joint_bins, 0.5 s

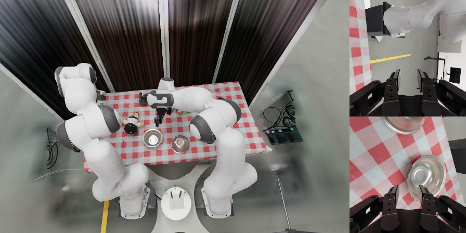R joints 22 26 12 -114 22 122 89, 417 109 105, -41 20 -89, -80 38 46, 35. L joints 22 14 1 -107 15 62 61, 307 455 308, -86 -12 -50, -49 -4 87, 30. Camera -151 5 1264, 47 0 -88, -1 -100 0

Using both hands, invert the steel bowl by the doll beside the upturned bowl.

134 145 132 120 132 155 126 103 128 128 128 128 128 128 128 91
